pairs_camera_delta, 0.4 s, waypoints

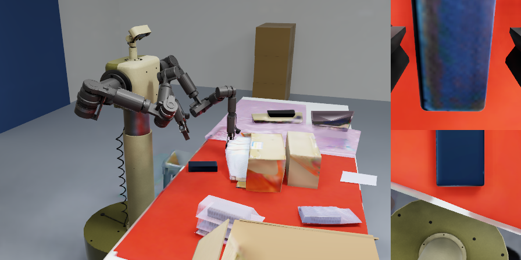R -40 32 1960, 38 86 35, 3 36 -93, 75. L 205 101 2187, 0 94 34, -23 33 -92, 58. Camera 896, 0 -94 -34

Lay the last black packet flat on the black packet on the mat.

R: rotation rx=+0.0 ry=+0.0 rz=+0.1 grip=+2 | L: position x=+0 y=+0 z=+0 rotation rx=+0.0 ry=+0.4 rz=+0.2 grip=-40
